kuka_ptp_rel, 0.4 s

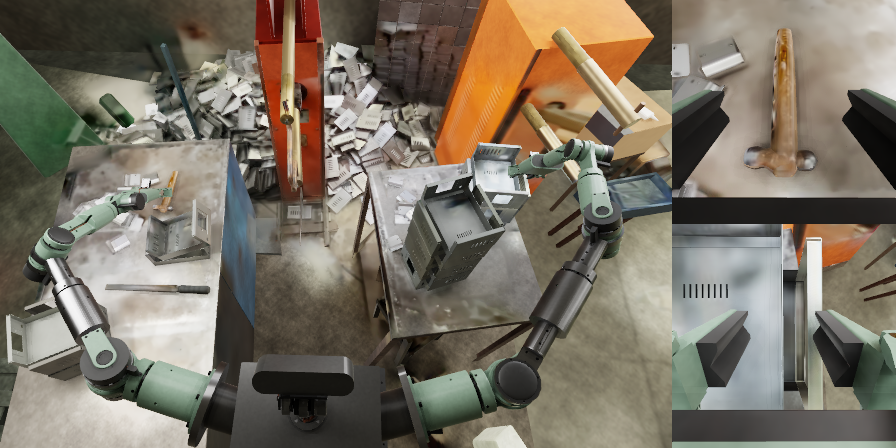R joints 3 39 -22 -28 122 60 -9, 752 -686 247, 41 -4 -91, -7 -100 1, 47. L joints 9 35 38 -57 -136 6 8, 774 676 53, 67 -1 -74, -1 -100 0, 75. Camera -104 -48 1385, 49 1 -87, 3 -100 1

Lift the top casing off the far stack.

R: PTP_REL {A1 0.01, A2 0.01, A3 0.10, A4 0.09, A5 0.05, A6 -0.15, A7 -0.34}
R: GRIP(12.1)
L: GRIP(75.0)
